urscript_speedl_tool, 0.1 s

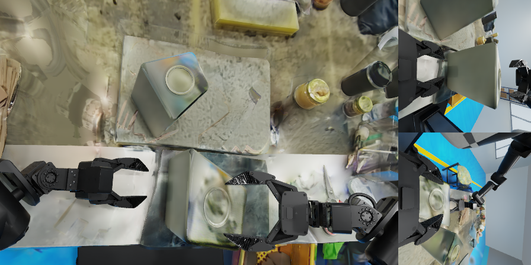R 228 614 -23, -91 42 4, 4 -3 100, 92. L 98 790 32, 85 52 -2, -4 3 -100, 56. Camera 894, 28 94 20, 96 -29 0

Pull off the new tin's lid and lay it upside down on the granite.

speedl(in_tool([0.000, 0.000, 0.000, 0.00, 0.00, 0.00]), a=5) # right
rq_move(0) # right
speedl(in_tool([0.074, 0.064, -0.179, 0.52, 0.08, -0.33]), a=5) # left
rq_move(102) # left
